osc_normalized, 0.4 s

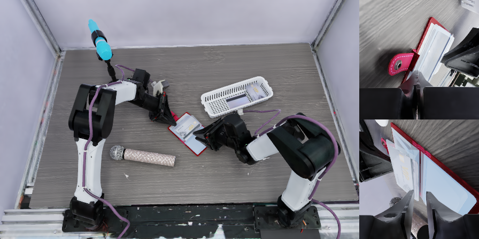R 294 -38 24, 59 57 -57, -41 -39 -82, 16. L 354 54 17, -9 -80 -60, -5 -60 80, 0. Camera -166 14 960, 49 2 -87, -1 -100 -2

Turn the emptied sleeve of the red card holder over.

[-0.004, 0.003, 0.001, 0.000, 0.000, 0.000, 0.63, 0.019, -0.012, 0.013, -0.021, -0.017, 0.000, 1.00]
